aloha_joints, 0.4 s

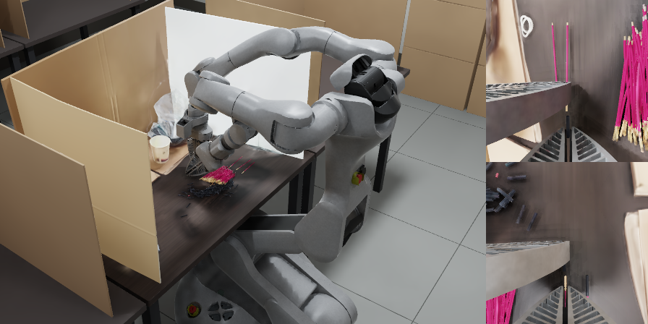R joints 17 4 -149 -51 77 -23 52, 589 -29 24, -1 10 -99, 100 0 -1, 1. L joints -13 3 128 -98 -96 58 45, 580 20 24, 68 8 -73, -74 6 -67, 3. Camera -581 1275 1230, 49 -67 -56, -81 -59 0
[-0.222, 0.058, 2.238, -1.712, -1.672, 1.006, 0.793, 0.03, 0.303, 0.067, -2.594, -0.885, 1.349, -0.406, 0.910, 0.01]

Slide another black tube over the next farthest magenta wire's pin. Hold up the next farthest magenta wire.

[-0.221, 0.051, 2.237, -1.705, -1.667, 1.007, 0.788, 0.00, 0.303, 0.067, -2.594, -0.885, 1.349, -0.406, 0.910, 0.00]
